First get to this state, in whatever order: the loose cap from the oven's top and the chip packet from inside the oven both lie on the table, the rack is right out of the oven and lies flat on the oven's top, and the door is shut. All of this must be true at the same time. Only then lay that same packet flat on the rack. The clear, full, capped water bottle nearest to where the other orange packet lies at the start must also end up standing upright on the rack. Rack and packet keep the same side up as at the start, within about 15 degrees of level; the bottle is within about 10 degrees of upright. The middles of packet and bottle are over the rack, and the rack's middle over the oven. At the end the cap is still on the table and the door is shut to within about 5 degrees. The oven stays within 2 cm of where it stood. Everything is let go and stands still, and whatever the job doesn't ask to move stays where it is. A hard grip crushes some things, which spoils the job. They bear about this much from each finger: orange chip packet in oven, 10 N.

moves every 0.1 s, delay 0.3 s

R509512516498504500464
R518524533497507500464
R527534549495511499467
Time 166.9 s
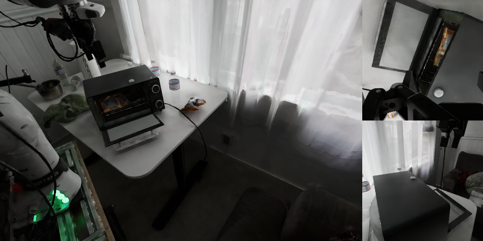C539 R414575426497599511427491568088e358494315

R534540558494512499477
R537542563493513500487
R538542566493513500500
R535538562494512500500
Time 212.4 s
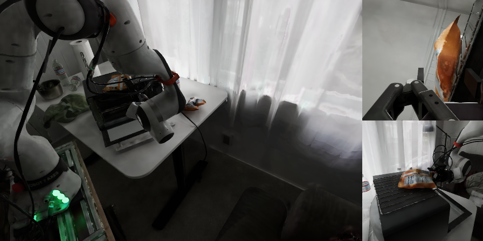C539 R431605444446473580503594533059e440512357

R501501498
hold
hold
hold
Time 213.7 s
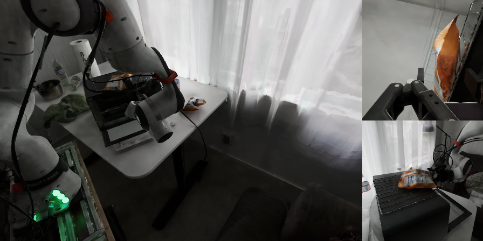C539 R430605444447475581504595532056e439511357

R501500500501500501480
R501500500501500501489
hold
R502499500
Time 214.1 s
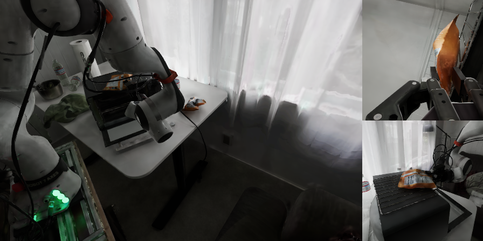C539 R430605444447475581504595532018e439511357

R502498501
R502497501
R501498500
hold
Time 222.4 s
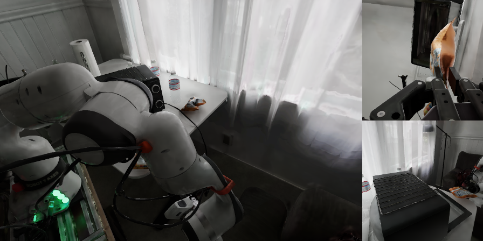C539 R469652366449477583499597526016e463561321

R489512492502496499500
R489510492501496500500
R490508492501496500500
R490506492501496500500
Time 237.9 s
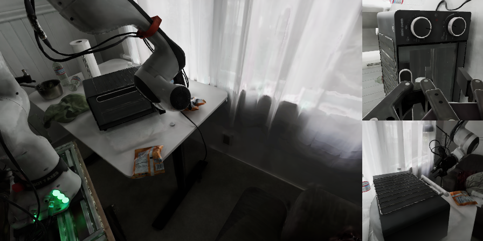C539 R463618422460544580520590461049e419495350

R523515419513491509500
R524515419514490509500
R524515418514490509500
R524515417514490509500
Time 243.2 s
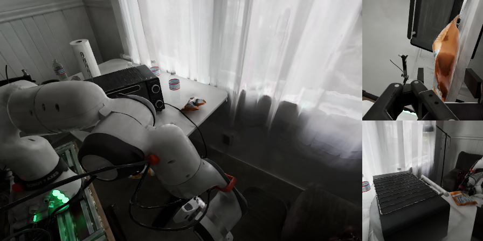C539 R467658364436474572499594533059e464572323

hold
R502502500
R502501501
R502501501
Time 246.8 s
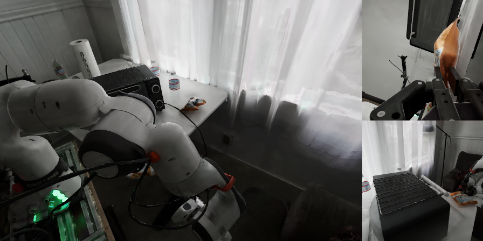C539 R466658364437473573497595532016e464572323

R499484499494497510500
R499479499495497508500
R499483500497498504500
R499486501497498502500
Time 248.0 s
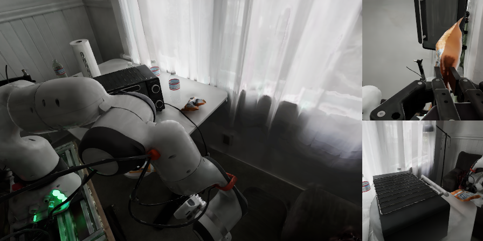C539 R467652364438468571478595523016e464570324

R499503500
R499505500
R500505500
R501505500
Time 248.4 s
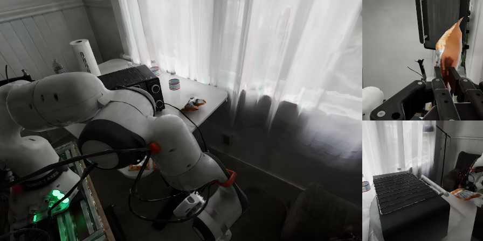C539 R467650364437468571478595523016e464568325

R501504500
R501503500
R501502500
hold
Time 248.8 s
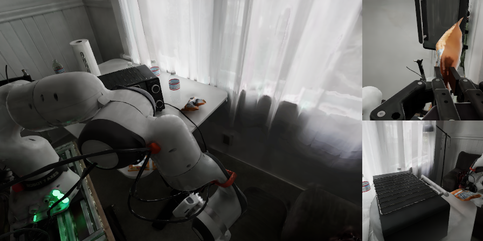C539 R466651364438469572479595523016e464568325

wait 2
R500478502
R499454503
R497432506
R495416508
R489413516500501500500
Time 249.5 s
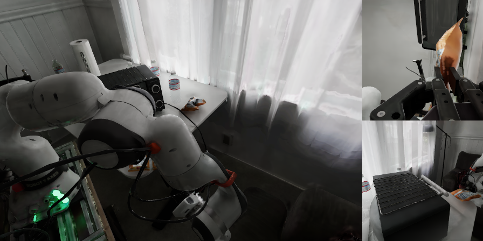C539 R467649364438469572479595523016e464564325

R483416523
R474425536499504502500
R467434545499505502500
R462442553498506502500
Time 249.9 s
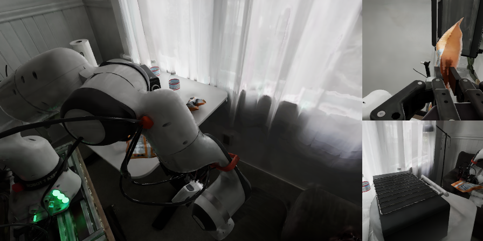C539 R467629367437469572481595525016e462548328

R459448557497507502500
R458450559496507501500
R458450559496507501500
R459450559496507500500
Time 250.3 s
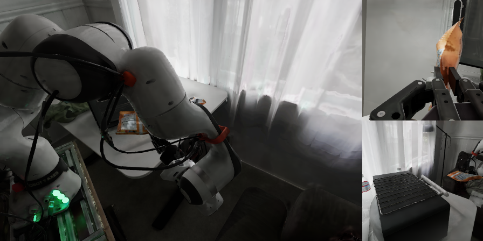C539 R460612381441467574481594528016e455530334

R459450559496507500500
R463457553496506500500
R466464548496505500500
R469470543495504501500
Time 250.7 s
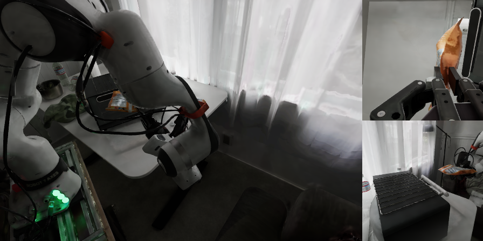C539 R450600399447466578483594529016e446515341

R479479528496502501500
R479484529496502501500
R480487532496502501500
R478489538496502501500
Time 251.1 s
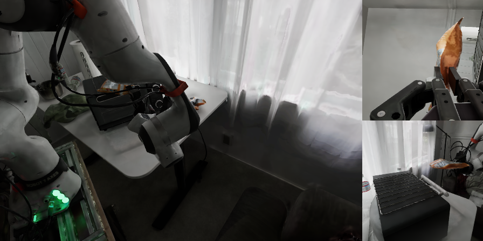C539 R441592413451467581484595529016e436506345

R475491542495501501500
R473493544495500501500
R473494544495499501500
R480494531496499501500
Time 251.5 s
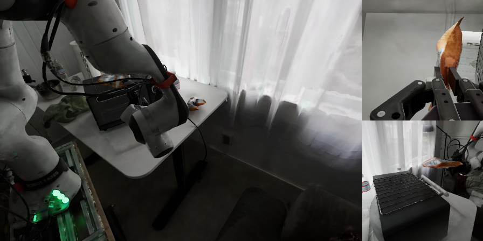C539 R436591423454468583485595528016e431502348

R481497531495499500500
R484499531494500499500
R485499530494500499500
R485502526491500496500
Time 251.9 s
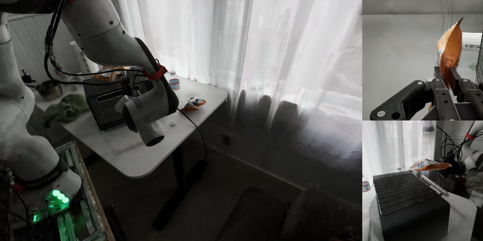C539 R429591434454470584484596525016e427500352

R487504521488499494500
R490505517487499492500
R492501512489499493500
R493499510490500494500
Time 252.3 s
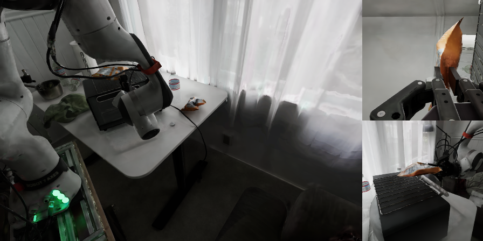C539 R426595442454478586488597519016e424499354

R494499508490500495500
R494499508491500496500
R493499508491500496500
R493499508492499496500
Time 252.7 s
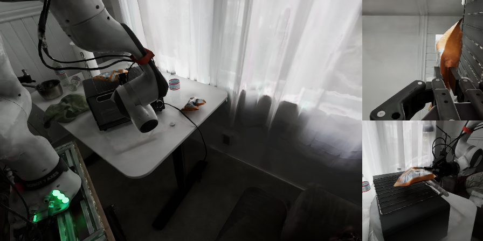C539 R424598445453490588495599509016e418496354

R493500508492499496500
R494497506494499497500
R496495505495500498500
R497493504497500500500
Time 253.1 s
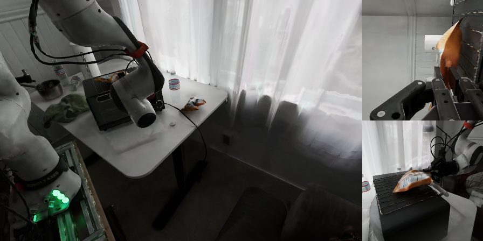C539 R423600447453498588500600502016e414494354

R497493503
R497493503
R497494503
R497494503
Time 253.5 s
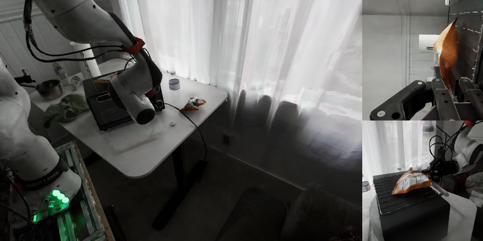C539 R423600447453501588502600499016e412493354

R498495502
R499497501
hold
hold
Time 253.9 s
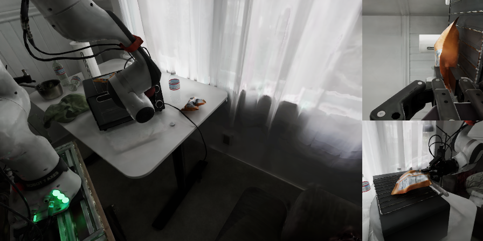C539 R422599448453502588501600498016e410492353

hold
hold
hold
hold
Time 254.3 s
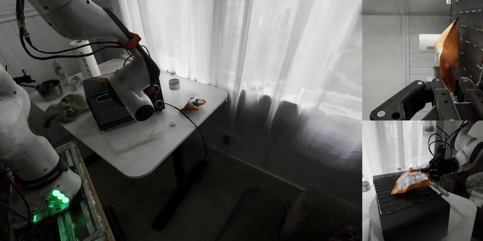C539 R422598448452503588501600498016e409491353

R501501500500500500515
R501501500500500500515
R501501500500500500512
hold
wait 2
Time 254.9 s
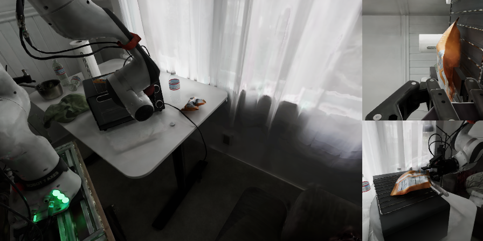C539 R422598448452503588501600498031e409491353

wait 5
R503504495494500496500
R506506491487500492500
R509504482486500492500
R509498473488498493500
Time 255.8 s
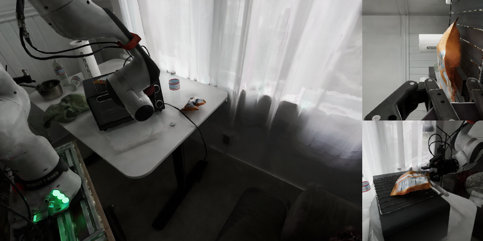C539 R422599448453504588502600496031e408491352

R512494464492498494500
R517495456495498495500
R531498458501498491500
R541500464505497487500
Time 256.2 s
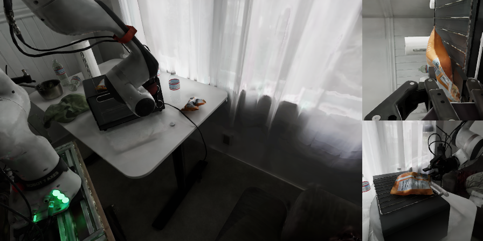C539 R427602444454517587508599485031e405490350

R553502473512495482500
R561503481516492478500
R562509492518491476500
R560515499518490475500
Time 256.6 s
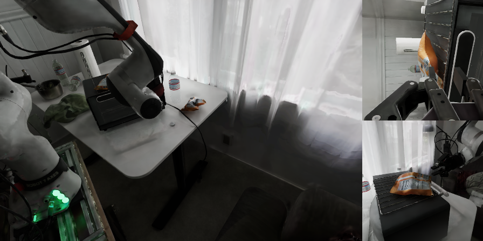C539 R439602433457522588520597485031e406490347

R553521511518489473500
R547524520518488471500
R541526530518488469500
R536527537518488468500
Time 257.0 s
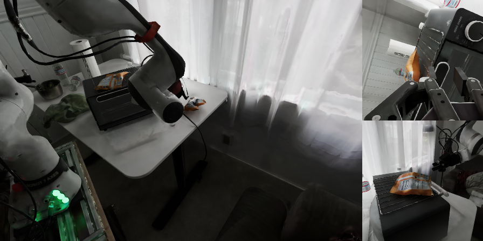C539 R458604432460521589546589500031e417494349

R533528543517489469500
R532530547516491469500
R533531548516492468500
R533531548515493468500
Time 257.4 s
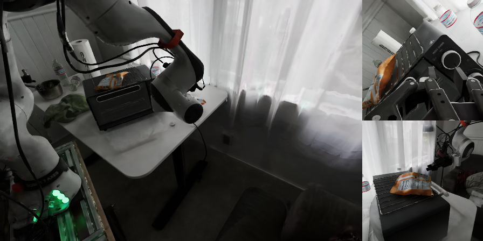C539 R470611440458520588571568519031e430502353

R534531547515493468500
R535531547515493469500
R532529543514494471500
R529528539513494474500
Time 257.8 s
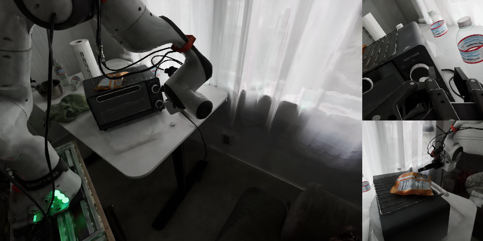C539 R479618453458521588587538532031e439512359

R523523531511496480500
R518519525509496484500
R512513516506498490500
R507509510503499494500
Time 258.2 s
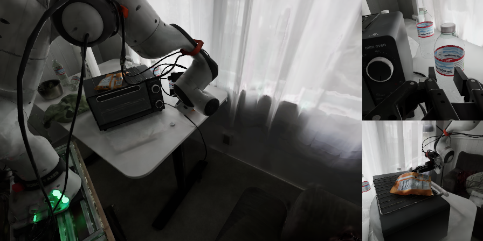C539 R488625464459521589591510539031e445520364

R503506506502499497500
R501505504
R500505503
R499505502
